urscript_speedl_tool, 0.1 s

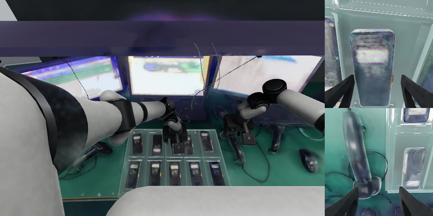R 303 571 402, 0 100 0, -100 0 1, 52. L 59 671 425, -1 100 1, -100 -1 -9, 61. Base. Camera 695, 0 72 70, 100 0 0

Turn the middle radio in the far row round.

speedl(in_tool([0.000, 0.000, 0.000, 0.00, 0.00, 0.00]), a=5) # right
rq_move(107) # right
speedl(in_tool([0.001, 0.004, 0.015, 0.00, 0.00, 0.00]), a=5) # left
rq_move(78) # left
set_base([0.000, 0.000, 0.00])
